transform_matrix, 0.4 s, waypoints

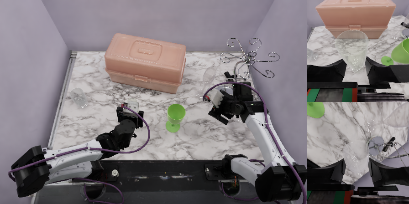R 254 -282 145, 50 26 -83, 81 -48 34, 69. L 248 126 156, 96 -18 -19, -19 -98 -2, 59. Camera -164 56 955, 50 -2 -87, -2 -100 2
right matrix: 0.308 0.810 0.498 0.254 0.840 -0.477 0.257 -0.282 0.446 0.340 -0.828 0.145; gripper: 0.069
left matrix: 0.183 -0.189 0.965 0.248 -0.058 -0.982 -0.181 0.126 0.981 -0.022 -0.190 0.156; gripper: 0.059

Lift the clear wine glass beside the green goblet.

right matrix: 0.276 0.638 0.719 0.272 0.638 -0.681 0.359 -0.282 0.719 0.360 -0.595 0.171; gripper: 0.028
left matrix: 0.182 -0.189 0.965 0.249 -0.057 -0.982 -0.181 0.126 0.982 -0.022 -0.190 0.156; gripper: 0.018
